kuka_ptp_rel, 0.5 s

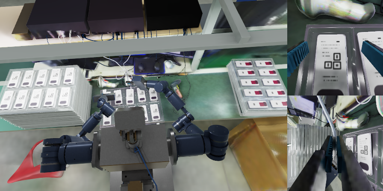R joints 143 -107 57 51 59 -44 -143, 573 53 129, 37 87 -34, 3 -38 -93, 6. L joints -102 -99 138 -100 30 87 -47, 544 235 23, 67 4 -74, 5 -100 -1, 75. Camera -197 -49 1278, 49 -1 -87, -6 -100 -2

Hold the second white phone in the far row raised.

R: GRIP(0.0)
L: PTP_REL {A1 -1.84, A2 -10.72, A3 4.79, A4 13.20, A5 6.33, A6 1.65, A7 -8.78}
L: GRIP(74.4)
